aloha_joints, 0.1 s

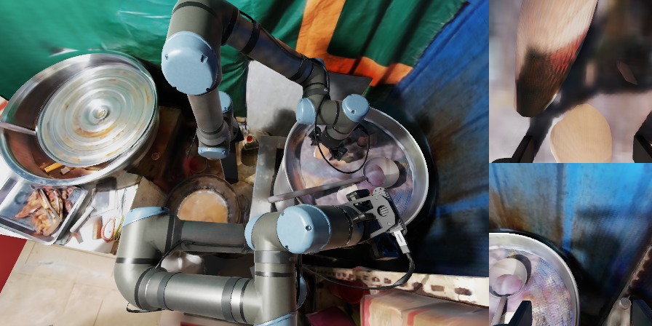R joints 69 -162 132 -114 -82 -13, 256 -256 1177, 81 -17 -57, -14 -99 10, 88. L joints -113 -90 -123 -59 90 -49, 339 53 866, 0 0 -100, 43 -90 0, 87. Camera -84 -218 1749, 12 34 -93, 94 -33 0
[-1.964, -1.572, -2.148, -1.022, 1.564, -0.847, 0.99, 1.205, -2.825, 2.304, -1.983, -1.431, -0.221, 1.00]

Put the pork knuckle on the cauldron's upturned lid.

[-1.964, -1.576, -2.152, -1.015, 1.564, -0.847, 0.82, 1.205, -2.825, 2.304, -1.983, -1.431, -0.221, 1.00]
